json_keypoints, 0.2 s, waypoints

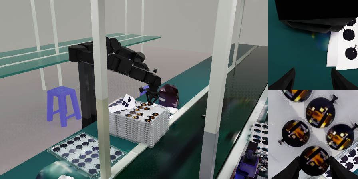R 591 -105 188, -13 -17 -98, -80 60 0, 44. L 356 317 166, 51 8 -86, 18 -98 1, 56. Camera 1376 -1470 861, -52 78 -34, 83 56 0
{"right": {"points": [606.5, -83.7, 305.5, 616.8, -123.8, 188.5, 566.1, -85.5, 188.2]}, "left": {"points": [295.7, 306.6, 269.3, 363.1, 279.3, 166.6, 349.8, 353.9, 166.0]}}

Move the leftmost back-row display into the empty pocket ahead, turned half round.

{"right": {"points": [603.6, -82.3, 299.2, 611.1, -120.2, 182.1, 565.5, -85.6, 181.9]}, "left": {"points": [295.8, 306.6, 269.3, 363.3, 278.8, 166.6, 349.8, 354.3, 166.0]}}
